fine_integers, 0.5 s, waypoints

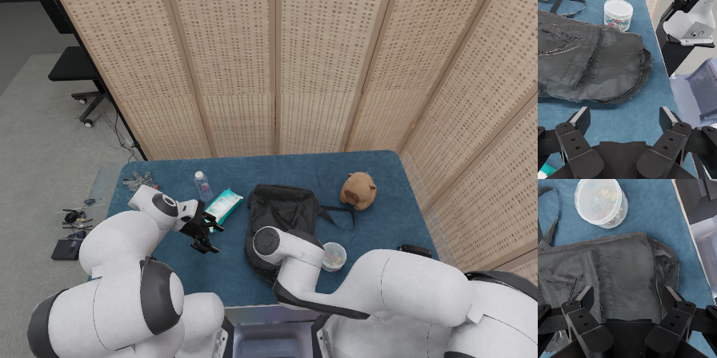R 225 -56 179, 22 -20 -95, -91 30 -27, 80. L 285 187 183, -16 -68 -71, -98 5 17, 80. Camera -115 -6 1145, 57 1 -82, 0 -100 -2
22474,-5648,17891,-17648,24822,-4548,7991,28547,18731,18291,17295,-16995,5178,7958

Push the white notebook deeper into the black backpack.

done
